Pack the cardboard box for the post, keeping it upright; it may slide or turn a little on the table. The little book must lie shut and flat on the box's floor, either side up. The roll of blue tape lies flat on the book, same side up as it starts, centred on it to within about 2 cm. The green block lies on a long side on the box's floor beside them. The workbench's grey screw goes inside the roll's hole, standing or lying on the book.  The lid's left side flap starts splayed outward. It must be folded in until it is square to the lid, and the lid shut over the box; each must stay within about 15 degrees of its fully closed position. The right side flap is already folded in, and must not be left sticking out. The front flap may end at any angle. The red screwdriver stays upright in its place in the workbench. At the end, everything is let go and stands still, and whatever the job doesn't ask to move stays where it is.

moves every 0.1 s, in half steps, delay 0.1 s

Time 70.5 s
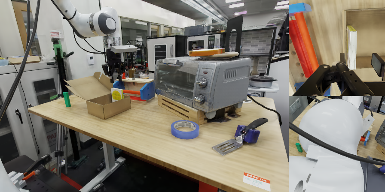C517 R464541462499600499431499428045e424430358

R498504508
R497504505
R497504505
R497504505
R498504504
hold
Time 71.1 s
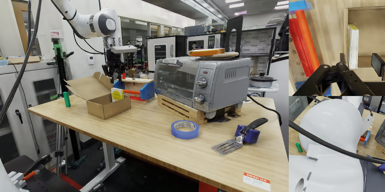C517 R463542463500600500431500428045e424430359

hold
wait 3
R498524499500498500500
R498548499
R498568499
R497578496
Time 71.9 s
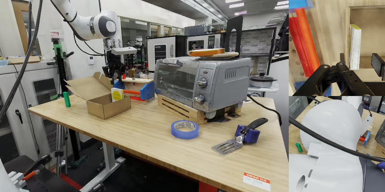C517 R463545463500600500432500427045e424431360

R496574494
R495564493
R495538493500500500460
R496518491500500500460
R494504490502500501460
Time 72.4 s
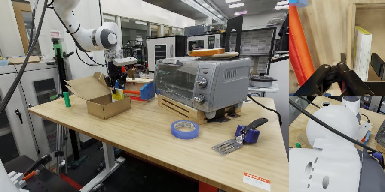C517 R464557464501600499432500426038e425435365

R496498491502500501467
R495498488502500501476
R495498488499500502486
R495498488499502502488
R495498488499502502488
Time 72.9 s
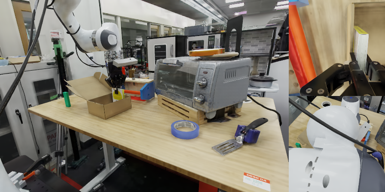C517 R464557464501600500432500426012e425435366

R495498488499502502488
R495498488
R496498494
R497498496
hold
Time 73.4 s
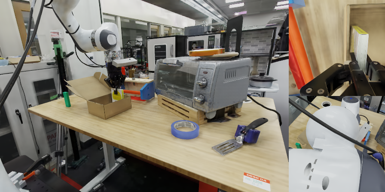C517 R463557463500600499432500426012e425434365

R499492493508500493490
R497486483516498486490
R496486473525498477490
R492486462529498470490
R490490457532498467490
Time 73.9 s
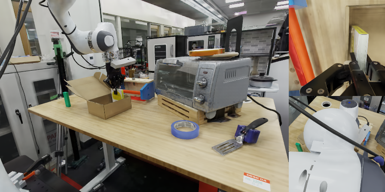C517 R463557461508599510433513427012e423431360

R489494454532500467490
R490496457531500469490
R490498462530500472490
R492496471524500479490
R494494481520500483490
